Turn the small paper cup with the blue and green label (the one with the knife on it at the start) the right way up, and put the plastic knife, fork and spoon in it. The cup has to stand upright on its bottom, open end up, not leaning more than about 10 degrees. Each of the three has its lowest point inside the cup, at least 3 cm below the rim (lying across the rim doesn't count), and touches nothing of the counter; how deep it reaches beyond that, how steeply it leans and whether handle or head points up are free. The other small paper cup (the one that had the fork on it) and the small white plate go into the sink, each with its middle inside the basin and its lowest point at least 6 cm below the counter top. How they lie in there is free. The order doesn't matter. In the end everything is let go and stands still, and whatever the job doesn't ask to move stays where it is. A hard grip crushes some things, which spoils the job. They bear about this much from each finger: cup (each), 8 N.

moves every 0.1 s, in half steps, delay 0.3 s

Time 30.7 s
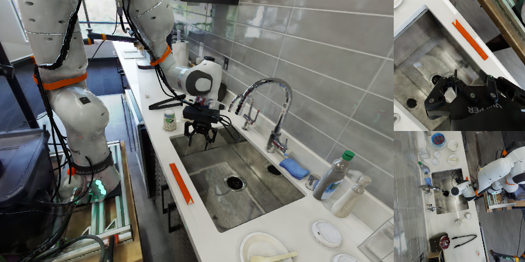C535 R515634411490596473405500533068e443491390

R542576467502508499500
R534586482502506501500
R527596492
R525602500
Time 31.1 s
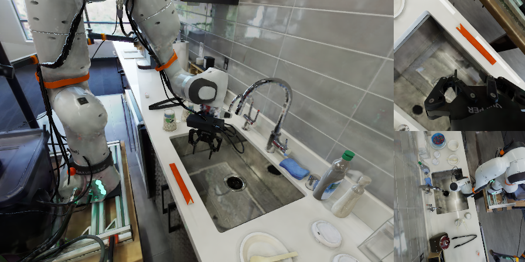C535 R519639403490596473408501538068e447493391

R524604504
R521580506
R521574506
R523564506
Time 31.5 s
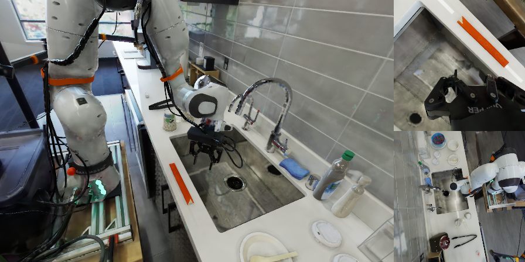C535 R520652400489596473409501540068e456498398

R523560506
R521554506
R521548506
R519540505
